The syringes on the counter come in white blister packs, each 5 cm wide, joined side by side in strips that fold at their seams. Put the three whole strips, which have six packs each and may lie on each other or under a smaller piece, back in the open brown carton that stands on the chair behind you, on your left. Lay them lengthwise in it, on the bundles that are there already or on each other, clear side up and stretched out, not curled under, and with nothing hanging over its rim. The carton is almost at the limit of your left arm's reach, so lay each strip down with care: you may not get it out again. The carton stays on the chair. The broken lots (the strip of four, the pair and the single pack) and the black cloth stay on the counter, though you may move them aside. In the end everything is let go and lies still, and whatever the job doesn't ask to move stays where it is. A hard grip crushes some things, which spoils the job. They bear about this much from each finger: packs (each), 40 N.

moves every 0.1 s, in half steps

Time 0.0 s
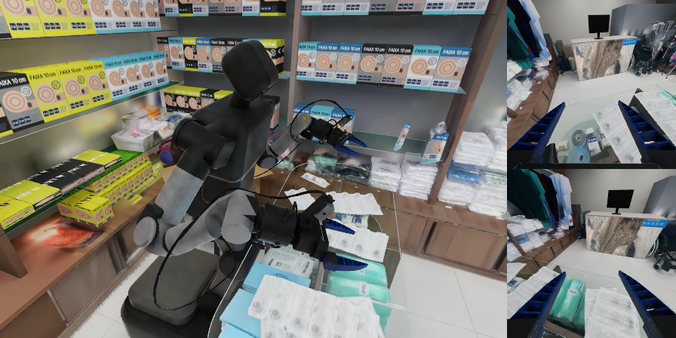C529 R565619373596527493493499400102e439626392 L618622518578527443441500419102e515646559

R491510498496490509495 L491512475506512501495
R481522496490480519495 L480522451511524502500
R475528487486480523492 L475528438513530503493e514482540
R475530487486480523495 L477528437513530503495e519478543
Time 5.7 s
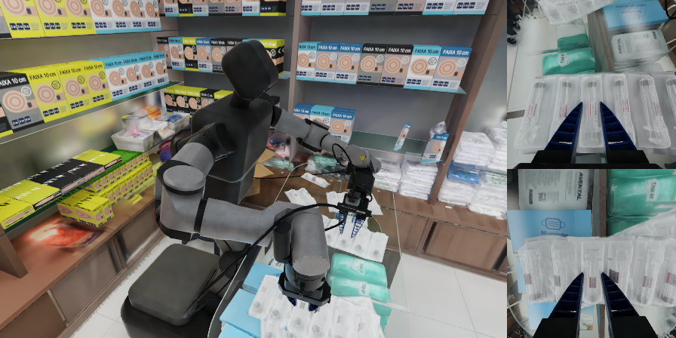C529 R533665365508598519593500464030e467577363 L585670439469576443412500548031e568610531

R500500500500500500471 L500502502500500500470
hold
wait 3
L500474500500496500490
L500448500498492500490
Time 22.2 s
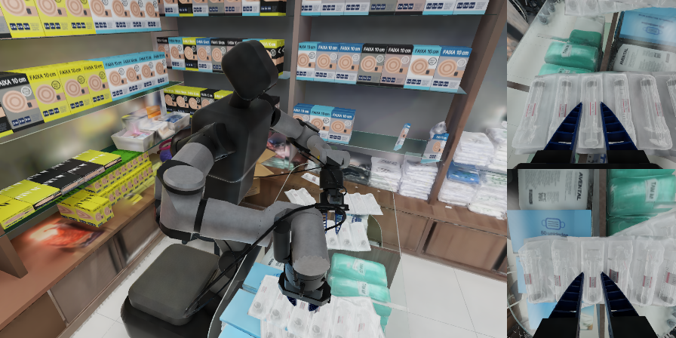C529 R533665365508598519593499464029e466577363 L572671443493577436401500510032e562618551

L500494500
L502494500
L502494500
L502496500
L502496500
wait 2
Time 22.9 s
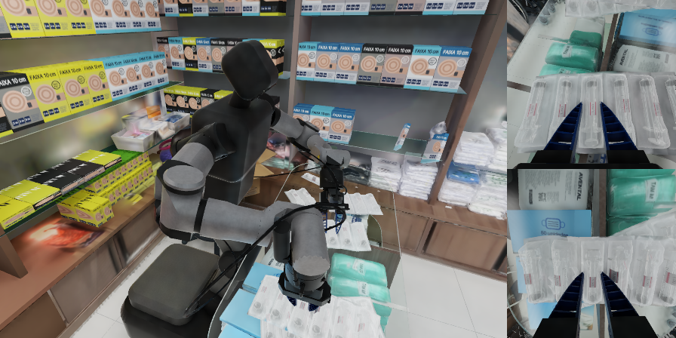C529 R533665365508598519593499464029e466577363 L572670443494577436401500510032e562618551

hold
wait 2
L500492500
L500484500
L500476498
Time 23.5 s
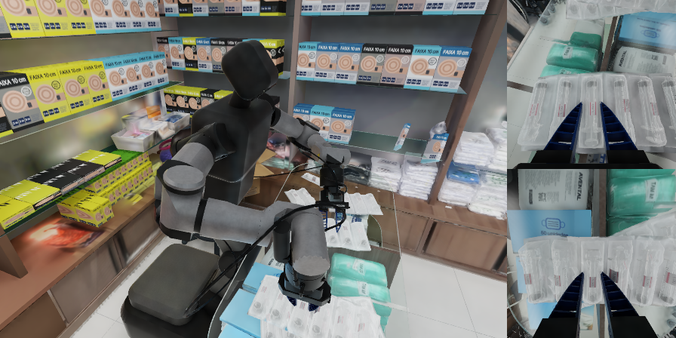C529 R533665365508598519593499464029e466577363 L572668443493577436400500510032e563617551

L500472500
L500468500
L502468500
L502468498
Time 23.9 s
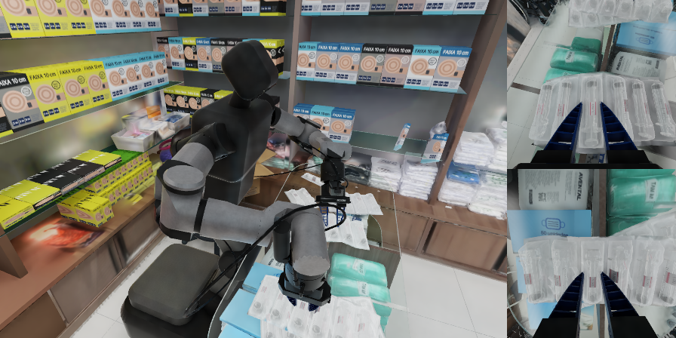C529 R533665365508598519593499464029e466577363 L572662443493577436400500510032e564615551

L502470498
L500476500
L500482500
L500492500
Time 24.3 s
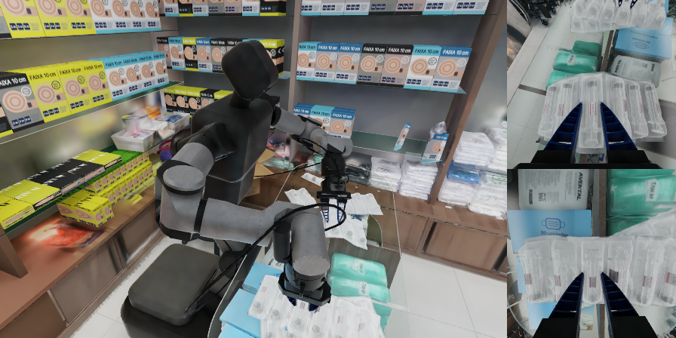C529 R533665365508598519593499464029e466577363 L572658443494577436400500510032e565613551

hold
hold
hold
L500488500
L498476502
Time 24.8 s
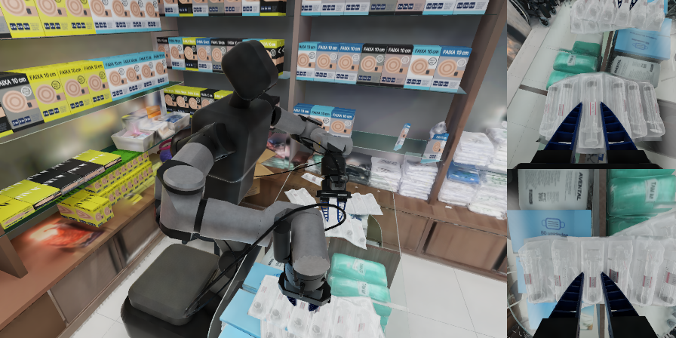C529 R533665365508598519593499464029e466577363 L572656443493577436400500510032e566612551

L500460502
L498454502498498498490
L498442502
L498438502
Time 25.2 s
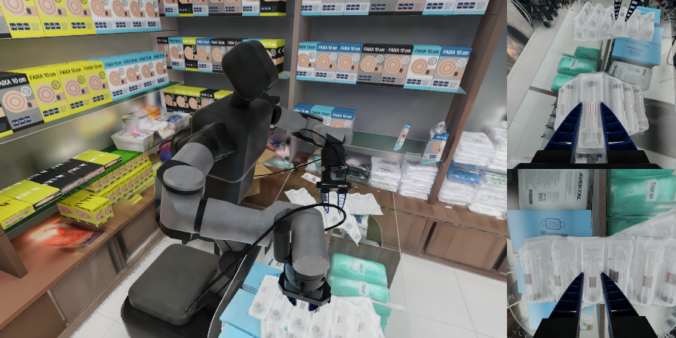C529 R533665365508598519593499464029e466577363 L571647444494576436400500509032e567608551

L501432504496496499490
L501430506494494499490
L502428512496494499490
L504426511496492499490
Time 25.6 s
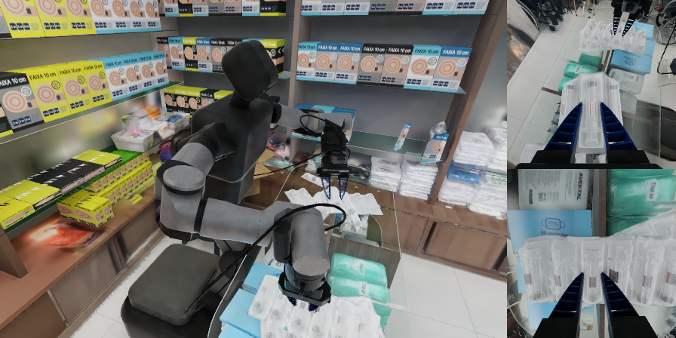C529 R533665365508598519593499464029e466577363 L571633445497574433400500504032e569602553

L510424518491490498490
L515424523491486498490
L532442534492484500490e493458546
L541456541491484498490e487464556
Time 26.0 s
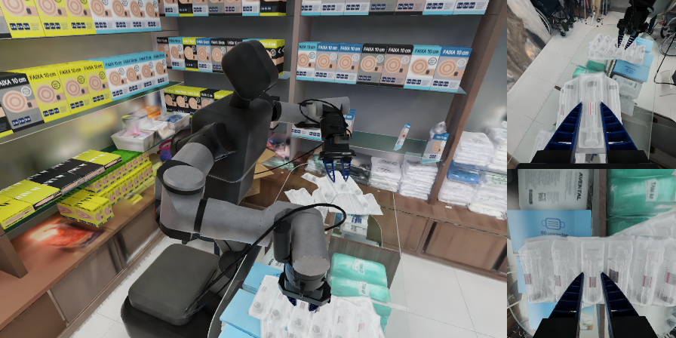C529 R533665365508598519593499464029e466577363 L575619451504570429400500494032e569595560

L538474535496488499490
L538486535496488499490
L550492543494486499490
L549496541496488499490
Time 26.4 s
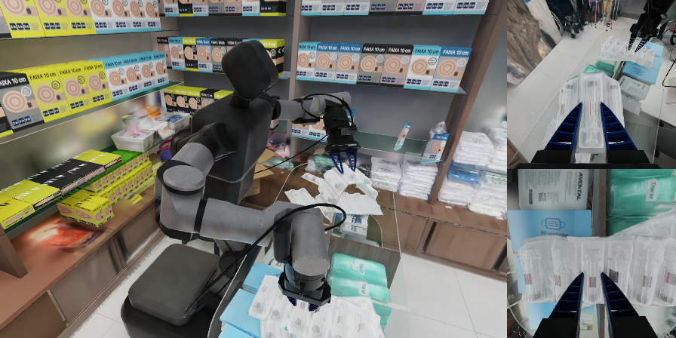C529 R533665365508598519593499464029e466577363 L584616459511568427401501486032e565592569

L549498541496488501490
L552498546494486499490
L555500548496484499490
L551500551496484501490
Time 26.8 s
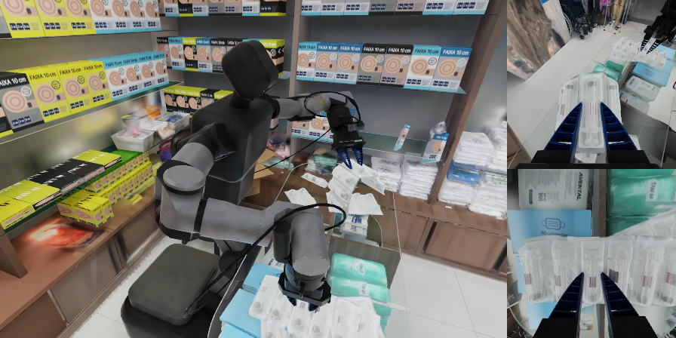C529 R533665365508598519593499464029e466577363 L594616468518565426403501477032e560591577

L550498555496484499490
L551500559496484499490
L547502562496484499490e467502536
L546502564496482499490e464502534
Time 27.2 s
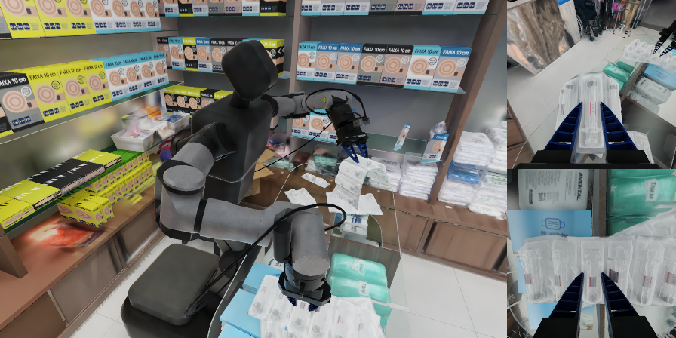C529 R533665365508598519593499464029e466577363 L603615479527563427406501466032e554590584

L542500565496482501490
L527500543498488500490
L527502543498488498490
L530500557498486498490
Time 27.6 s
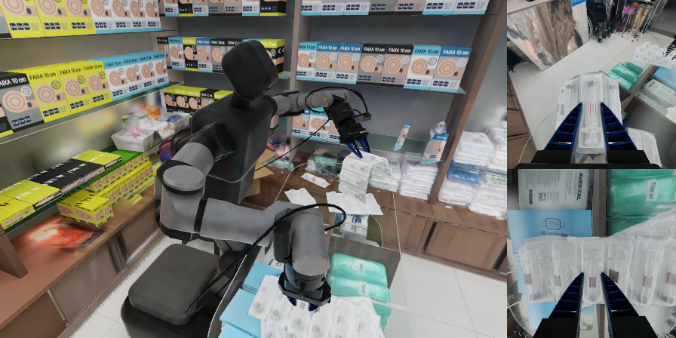C529 R533665365508598519593499464029e466577363 L609615489534561428409501458032e548589590

L535502570498482498490
L527502550498486498490
L521504551498486500490
L523500563498484500490
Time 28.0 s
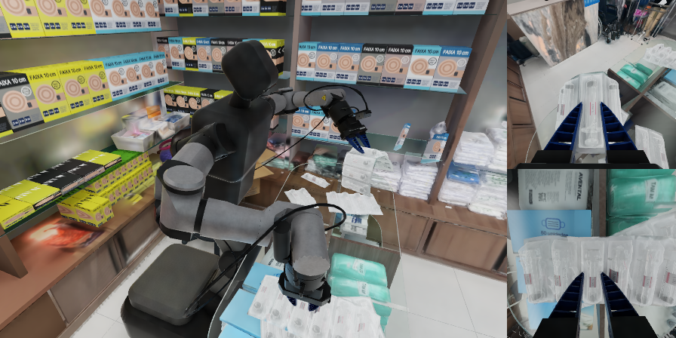C529 R533665365508598519593499464029e466577363 L614615501542560431414500448032e541588594

L526502574498482498490e463524518
L519502553498486498490e474526512
L515502554498486500490
L515500564500484500490
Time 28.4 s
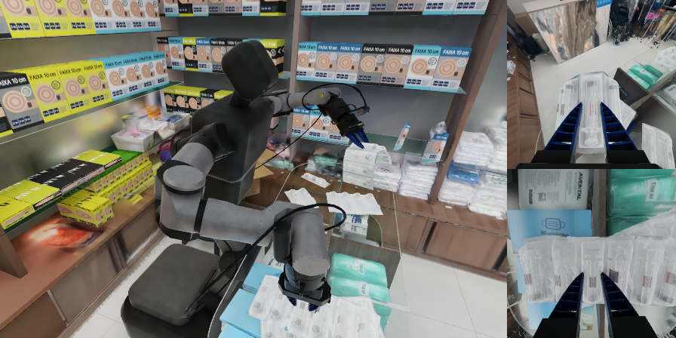C529 R533665365508598519593499464029e466577363 L617615512549559435420500440032e535592597

L516502576500480498490
L511502555498486498490
L507504554498486500490
L508502568498482500490
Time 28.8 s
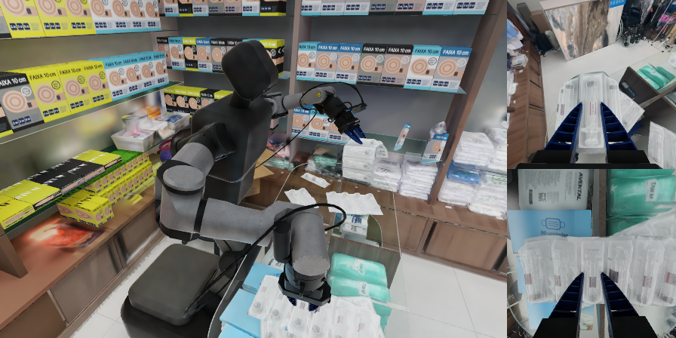C529 R533665365508598519593499464029e466577363 L620615525556558441427500431032e529596599

L508502578498478498490
L505502554500484498490
L499502553500486500490
L497502566500482500490
